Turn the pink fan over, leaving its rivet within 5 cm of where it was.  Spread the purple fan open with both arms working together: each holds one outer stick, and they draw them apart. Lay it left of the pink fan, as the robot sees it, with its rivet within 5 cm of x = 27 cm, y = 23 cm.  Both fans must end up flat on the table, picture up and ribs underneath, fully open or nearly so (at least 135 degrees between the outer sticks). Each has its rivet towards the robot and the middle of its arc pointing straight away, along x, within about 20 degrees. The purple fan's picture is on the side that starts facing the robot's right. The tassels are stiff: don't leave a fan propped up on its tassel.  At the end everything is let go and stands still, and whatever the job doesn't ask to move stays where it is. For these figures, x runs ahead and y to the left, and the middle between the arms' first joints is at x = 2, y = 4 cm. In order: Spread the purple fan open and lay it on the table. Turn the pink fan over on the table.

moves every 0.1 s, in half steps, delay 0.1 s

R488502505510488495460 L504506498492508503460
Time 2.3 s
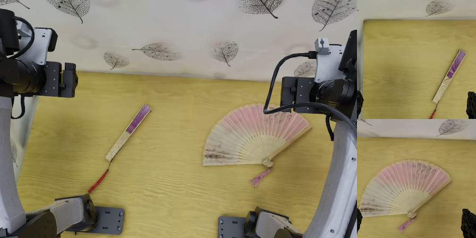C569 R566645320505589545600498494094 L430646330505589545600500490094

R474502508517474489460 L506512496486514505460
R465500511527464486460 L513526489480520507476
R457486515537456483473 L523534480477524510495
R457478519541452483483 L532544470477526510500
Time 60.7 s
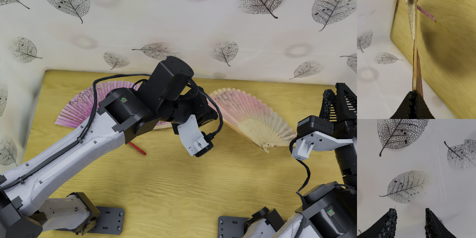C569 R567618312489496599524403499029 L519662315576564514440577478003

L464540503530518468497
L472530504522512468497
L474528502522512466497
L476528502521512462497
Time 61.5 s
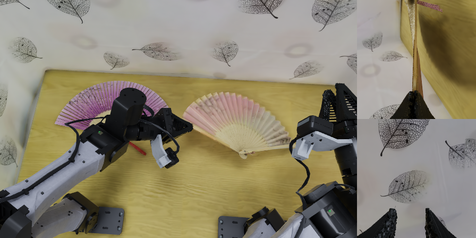C569 R567619312489496599524403499029 L506681315589542518458591495003

L492538501520510471497
L500532502516508473497
L504522504516508473497
L514516503512506477497
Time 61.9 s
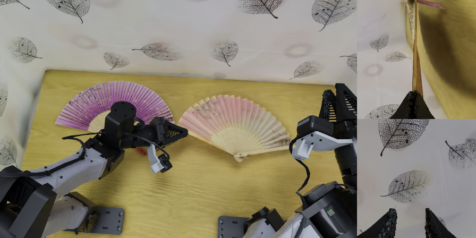C569 R567619312489496599524403499029 L504690314593531518468595501003

L522518504511504483497
L536520501509502489497
L546526499505502492497
L554530500
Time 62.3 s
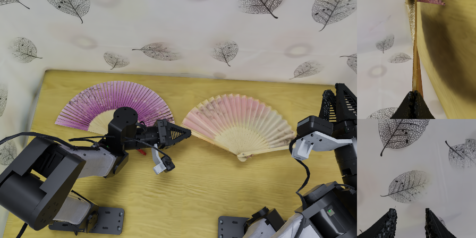C569 R567619312489496599524403499029 L508694314596523517475597505003

L553534508
L537528519502490502497
L532526528502488502497
L534518526502490500497
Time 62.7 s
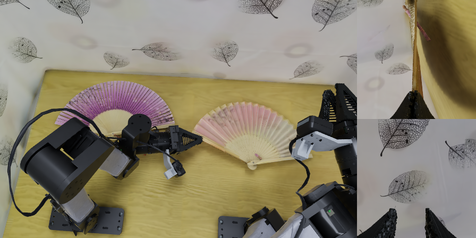C569 R567619312489496599524403499029 L515699312596522514477597506003

L537520519502492500497
L533520516502494500497
L525518514502494500497
L523516516502494498497
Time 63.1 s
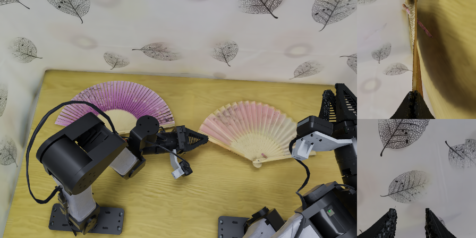C569 R567619312489496599524403499029 L519702313596523515476597506003

L523514514
L521516513
L519518511
L517518511
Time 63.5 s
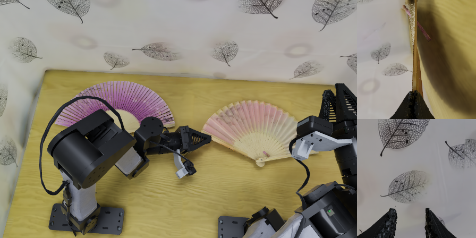C569 R567619312489496599524403499029 L522703314596522516477597507003

L513516511
L509514509
L507514510
L507512508
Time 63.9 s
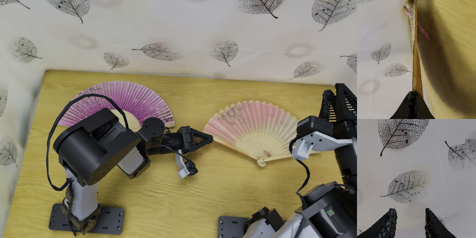C569 R567619312489496599524403499029 L522704314596521516477597508003

L507514508
L506512506
L502510504
L500508502
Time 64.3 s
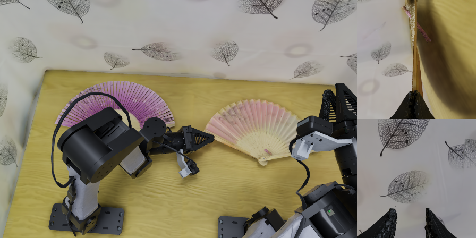C569 R567619312489496599524403499029 L524704315596520517478597508003

L498508502
L498508502
L498508502
L498508500
L498508500
L498506500
L498506500
L498506500
L498506500
L498506500
L498506500
L498506500
L498506500
L498506500
L498506500
L498506500
L498506500
L498506500498500502540
L498506500498500502540
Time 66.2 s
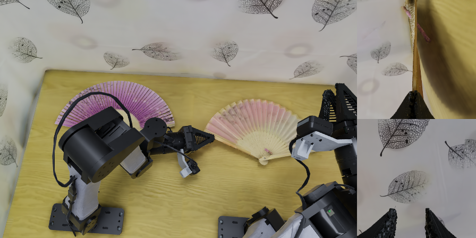C569 R567619312489496599524403499029 L524705315596521518477597507010

L500498498500502500540
L504484496504504496519
L504480496506506494510
L504480496506506494500
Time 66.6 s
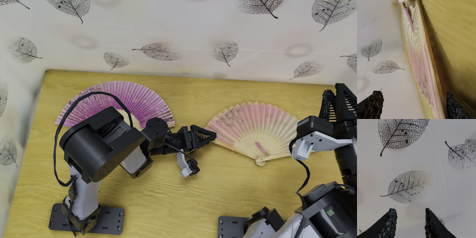C569 R567619312489496599524403499029 L523708316595525519474596504058

L504480496506506494500
L506480494506506494500
L506480496506504494500
L508494501494498504500
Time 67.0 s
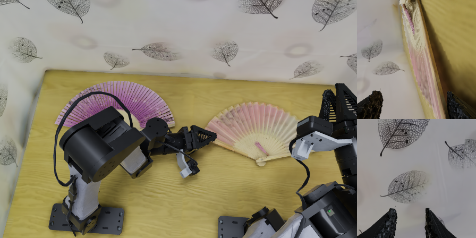C569 R567619312489496599524403499029 L523708315595525518474596504059

L511506507483490513500
L509514509476482526500
L503522510472476536500
L480528507473470546500
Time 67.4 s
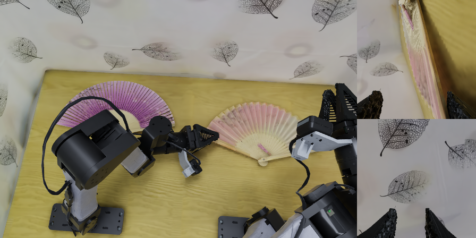C569 R567619312489496599524403499029 L525706315594530519470595500059

L460536507474466552500
L432514501477466546500
L414492496479468540500
L417458494482472531500
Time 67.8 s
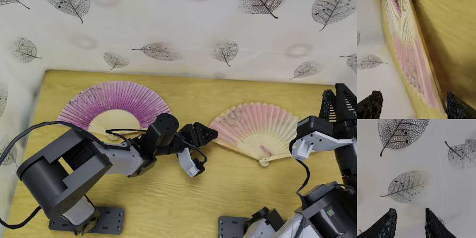C569 R567619312489496599524403499029 L521703315585545526456589491059

L425446487482476527500
L423444495478474526500
L424430505480472523500
L409424516479466518500
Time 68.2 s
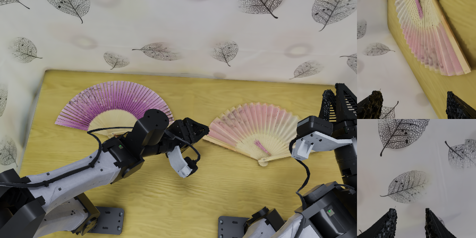C569 R567619312489496599524403499029 L513687314581549532452587486059

L397428521477464516500
L386438526475462514500
L384440526473462510500
L385438522472464506500
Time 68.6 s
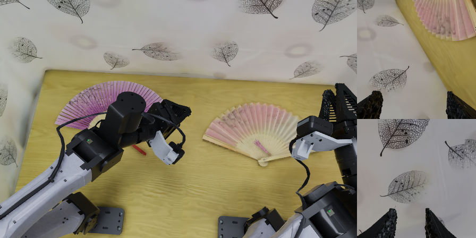C569 R567619312489496599524403499029 L499670320574551544455586476059

L391434516474466502500
L395432511474468500500
L396430509474468498500
L397430511476470498500
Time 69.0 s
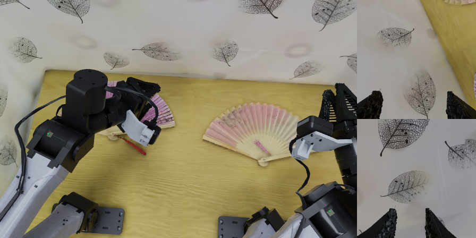C569 R567619312489496599524403499029 L482655327565553555462585464059

L401430511476472496500
L405436513474472496500
L407442513472474496500
L442472500476484496500
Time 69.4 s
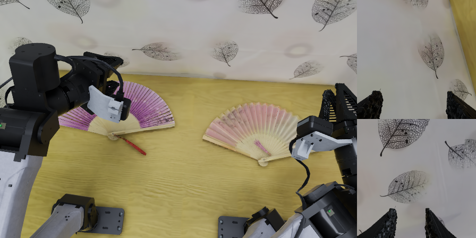C569 R567619312489496599524403499029 L464638334554552566473585455059

L475502486478496498500
L500526478480502497500
L503522482484504499500
L503516488488502499500
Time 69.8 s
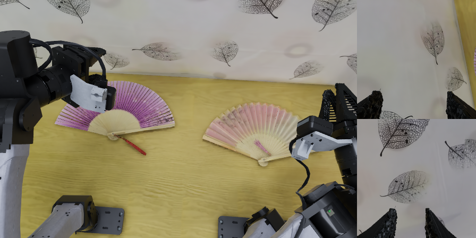C569 R567619312489496599524403499029 L458635334552555566477583449059

L501514490488502499500
L500510494490500501500
L500506496
hold
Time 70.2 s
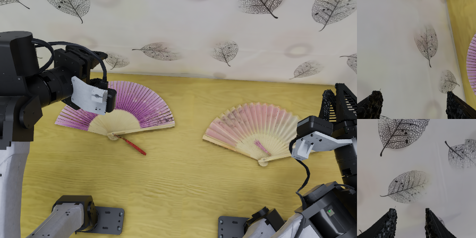C569 R567619312489496599524403499029 L459637333552558563477580445059

hold
hold
L498496502
hold
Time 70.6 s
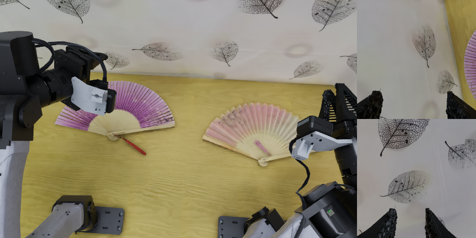C569 R567619312489496599524403499029 L459637333552558562477580444059

hold
hold
hold
hold
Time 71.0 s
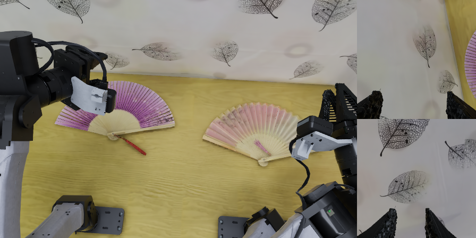C569 R567619312489496599524403499029 L459637333552558562477580445059

hold
hold
hold
hold
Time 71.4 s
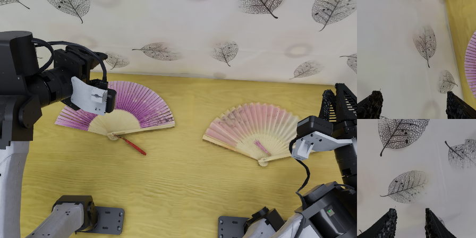C569 R567619312489496599524403499029 L459637333552558562477580445059

hold
hold
hold
hold
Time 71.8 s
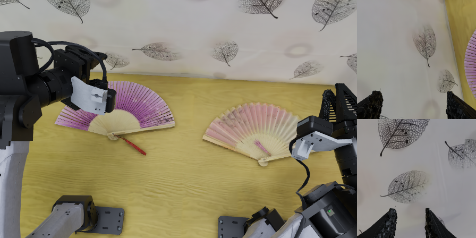C569 R567619312489496599524403499029 L459637333552558562477580445059

done
